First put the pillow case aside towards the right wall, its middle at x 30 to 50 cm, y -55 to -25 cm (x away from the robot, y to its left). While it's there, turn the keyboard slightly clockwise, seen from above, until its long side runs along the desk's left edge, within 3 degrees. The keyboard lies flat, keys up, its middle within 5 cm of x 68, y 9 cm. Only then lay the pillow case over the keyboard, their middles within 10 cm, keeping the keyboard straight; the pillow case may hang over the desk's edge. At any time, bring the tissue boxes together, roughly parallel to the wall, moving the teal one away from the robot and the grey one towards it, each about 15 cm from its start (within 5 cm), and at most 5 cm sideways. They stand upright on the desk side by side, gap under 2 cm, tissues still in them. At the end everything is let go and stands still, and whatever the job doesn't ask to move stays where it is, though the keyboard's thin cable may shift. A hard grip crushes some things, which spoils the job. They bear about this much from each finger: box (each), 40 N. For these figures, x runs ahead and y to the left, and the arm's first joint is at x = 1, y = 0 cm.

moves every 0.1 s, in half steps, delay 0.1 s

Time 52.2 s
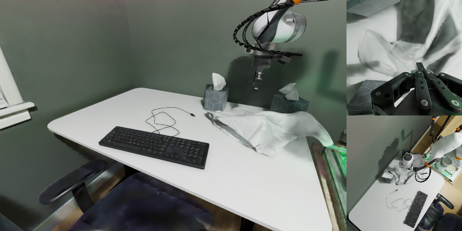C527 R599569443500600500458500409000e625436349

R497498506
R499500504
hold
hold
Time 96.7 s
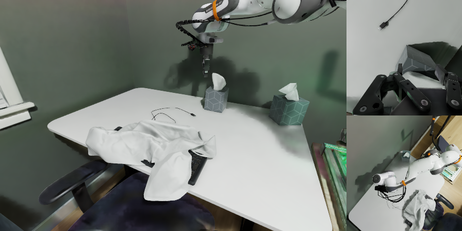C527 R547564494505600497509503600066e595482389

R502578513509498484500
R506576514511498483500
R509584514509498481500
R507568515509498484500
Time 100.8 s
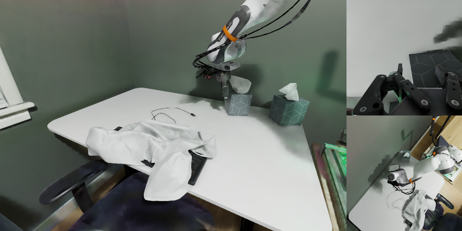C527 R573587473521598497521498598066e596463375

R472368504501502520500
R482350496499502524500
R487346490496502527500
R490352485495500528500
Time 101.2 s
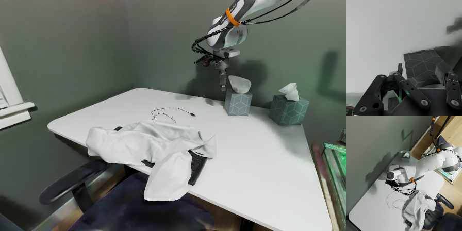C527 R570567476513599502523495597066e600456371

R490374482495498526500
R490396482494496524500
R488438481493496519500
R487472482493496513500
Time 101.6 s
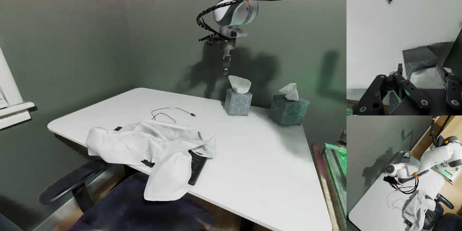C527 R570548475504600503524496597066e606448365

R487496485492496509500
R485506486492496509500
R484506491492496509500
R483504492493496507500
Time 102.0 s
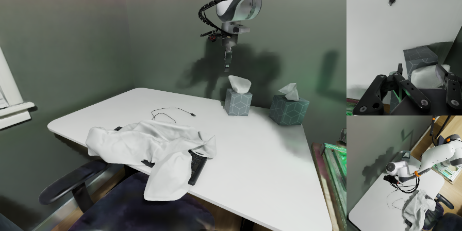C527 R570548474503600503524497597066e608447364

R487502496494496506500
R493500499496498504500
R497498503
R497498506
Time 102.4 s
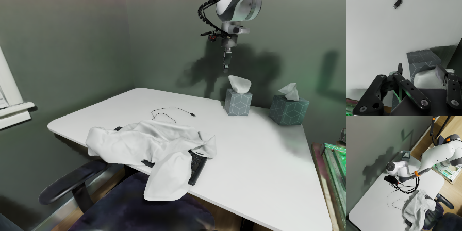C527 R569548473500600500522500597066e608447364

R499498507
R497500506
R499502504
R499504504
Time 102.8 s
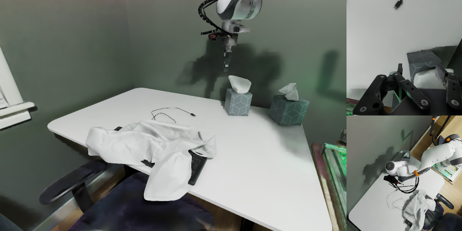C527 R569547473499600500522500597066e608447365

R500504503
R500504503
hold
hold
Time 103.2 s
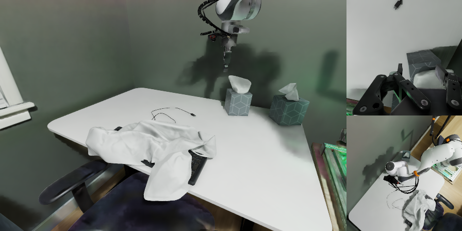C527 R569548473500600500522500597066e608447365

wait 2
R521498501500504500500e508496497
R574498504500510500500e528486494
R650496502500522500500e559470484
R732496485499534501500e592454466
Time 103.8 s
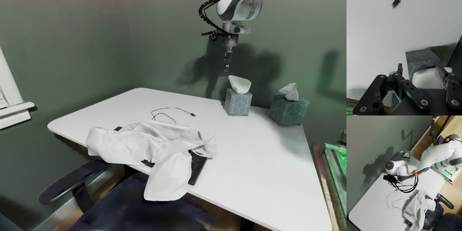C527 R575548475500600500526500596066e612446365

R796492455499542501500e620436440
R725490449501530501500e599444436
R730490415504532501500e599438410
R727494382507534498500e592438386
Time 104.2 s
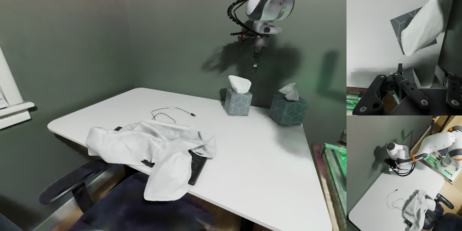C527 R616548473498600496546504588066e624441362

R745504349507538496500e587440365
R680504373507530496500e563454384
R662504361507528496500e546460376
R629506361508524494500e531466377
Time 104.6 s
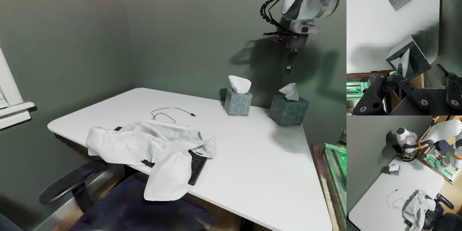C527 R649549457497600497563504578066e635436350

R614510365507522493500e519472383
R585510387507518493500e511480401
R546506425507510493500e504486426
R513502457507502493500
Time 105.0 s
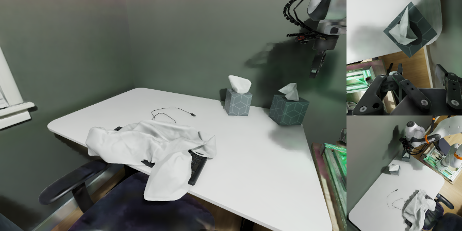C527 R665550441497600497571504570066e638433340

R495502479506498494500
R494502486506498494500
R498502490506498494500
R501502490506500494500
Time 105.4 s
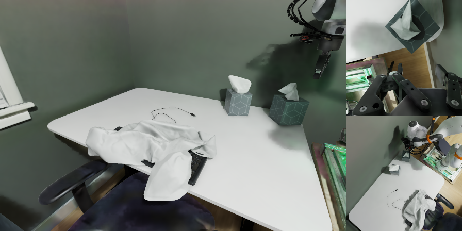C527 R665550440497600498571503570066e638432337

R501500490503500494500
R501498490
R500498494
hold
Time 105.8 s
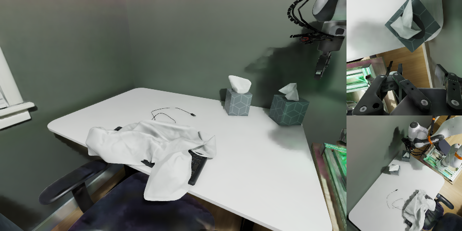C527 R665550438500600500571500571066e638432335

hold
hold
R503502503
R503502503
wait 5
R500530503503500503500
R500558503506500506500
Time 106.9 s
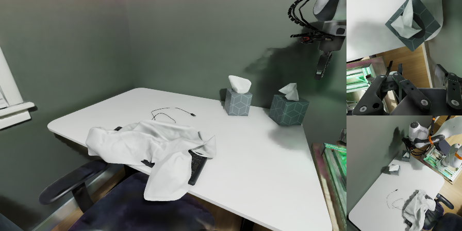C527 R665550438500600500571500570066e638432335

R497586500509500508500
R493604496509500511500
R493608496509500514500
R496578496507498513500
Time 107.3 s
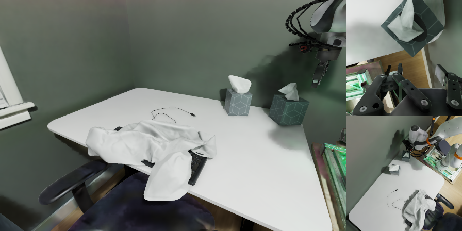C527 R664564438498600504571499570066e638433340

R497576497509498511500
R497576500509498511500
R496586499510500512500
R499570499507500510500
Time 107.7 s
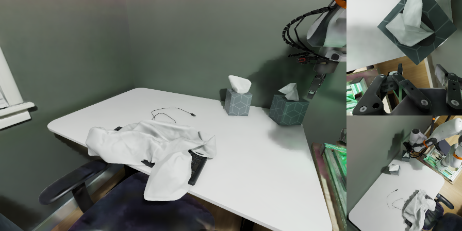C527 R664575438493599507572500570066e639435348

R497574500509500508500
R492576506510498510500
R482560513509498508500
R478542520504498504500
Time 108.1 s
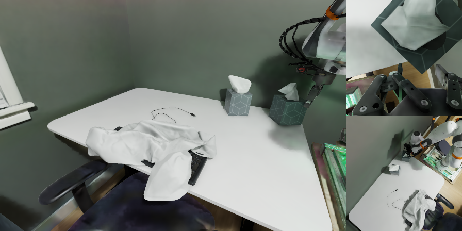C527 R663586438489599511572500570066e639438356

R467520532
R455504545
R441498554503504503500
R428498559503506503500
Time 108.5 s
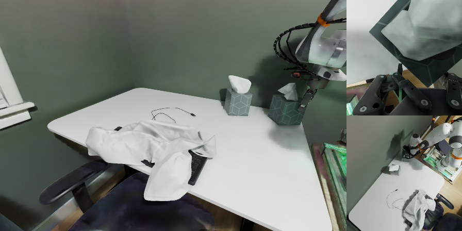C527 R658589442489599511571500571066e638440361

R424500560503508503500
R421502560501508501500
R427502560501508501500
R434502556500506500500
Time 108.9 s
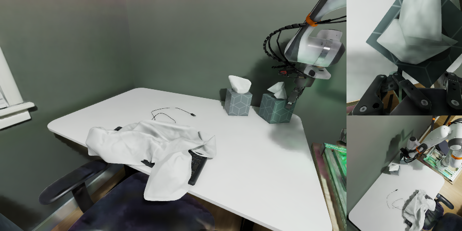C527 R646588450488599512573500569066e635441364

R450502547
R460502539
R468502533500504500500
R471502530
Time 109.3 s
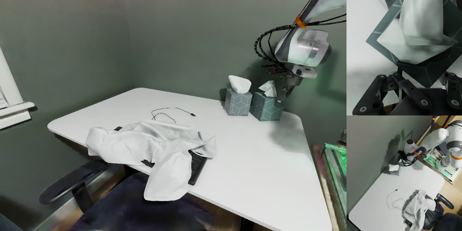C527 R639588455488598513574500568066e632443366

R474502525
R478500520
R481500518
R482500516
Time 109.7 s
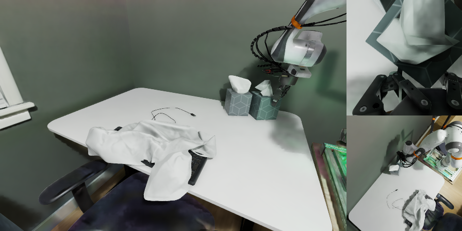C527 R636589458488598513574500567066e631444368

R481500518
R481500518499502499500
R482500516
R486500512
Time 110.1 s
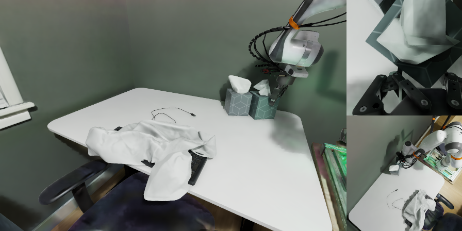C527 R634589460489598513575499567066e631445368

R490500507
R494498506
R496498504
R496498504
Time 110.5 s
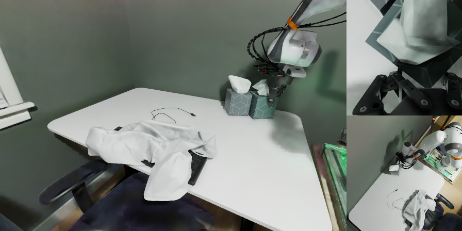C527 R634589460489598513575499566066e630445369

R496498504
R496498504
hold
hold
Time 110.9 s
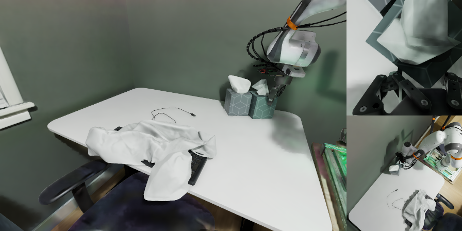C527 R633589461489598513575499566066e630445369

hold
R518486481
R533474462
R534428458494500497507
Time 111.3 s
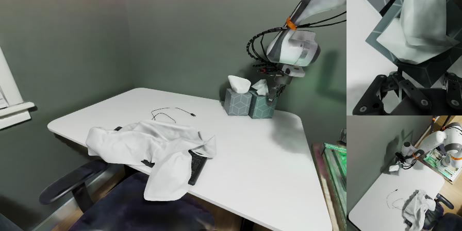C527 R634588461490599513575499566066e630444367

R530382454491500495507
R517344459490500493512
R505324463491500492508
R499320466491500492511
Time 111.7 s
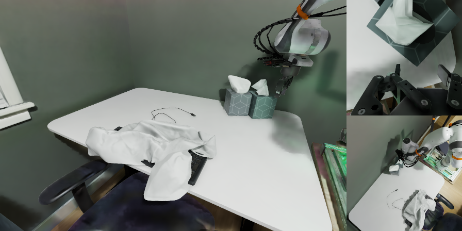C527 R640572457494600507575500566079e632439358

R501326470490500490506
R502350474490500493508
R504374479491500495500
R501422484494500497500
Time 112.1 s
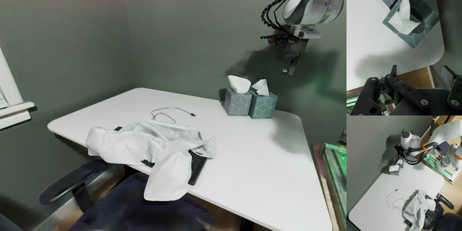C527 R640548454499600501575500566088e634434345

R497462489
R494490492
R493502493
R493502493
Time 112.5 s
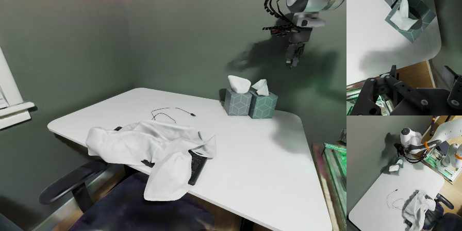C527 R641542454500600500576500565088e635433342

R493502496
R493502496
R496502496
R496502496
R497502497
hold
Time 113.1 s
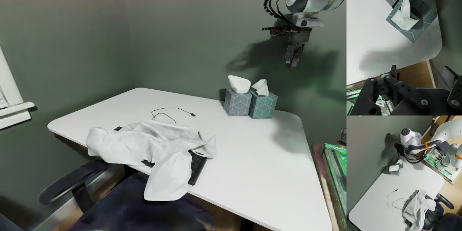C527 R640543453500600499575500566088e635433342

hold
hold
hold
hold
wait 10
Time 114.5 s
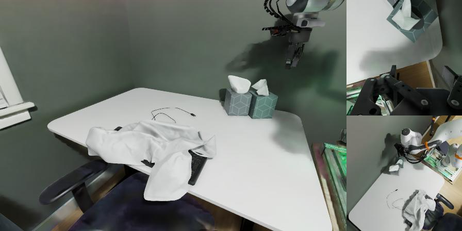C527 R640543453500600500575500566088e635433341

hold
hold
hold
hold
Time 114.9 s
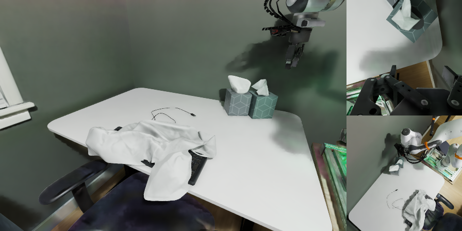C527 R640543453500600500575500566088e635433341

done
